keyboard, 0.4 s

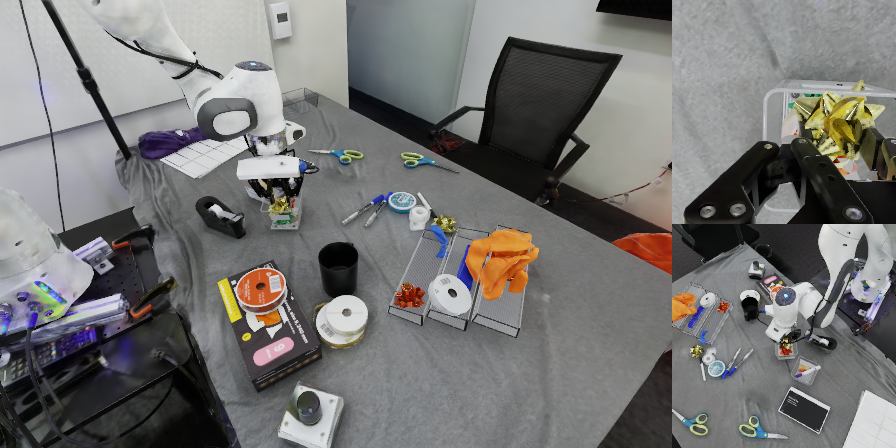R -169 541 687, 0 100 0, -100 0 1, 38. Camera 617, -3 67 74, 100 5 0

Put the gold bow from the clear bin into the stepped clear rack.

> x38
